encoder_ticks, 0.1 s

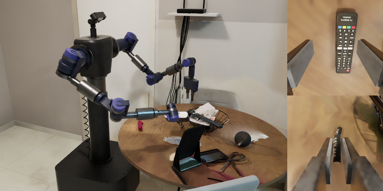R joints 152 -74 -144 -45 94 59 -73, 601 13 55, 6 73 -68, 99 5 15, 11. L joints 35 90 -84 -66 -7 120 -68, 601 342 127, 0 0 -100, 72 -69 0, 52. Camera 937 -1678 887, -32 88 -34, 94 34 0
3777,1207,412,1538,3114,2722,1219,11,2447,3069,1088,1298,1964,3414,1269,52

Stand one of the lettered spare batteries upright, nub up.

3827,1160,403,1530,2973,2806,1173,0,2447,3069,1088,1298,1964,3414,1269,52
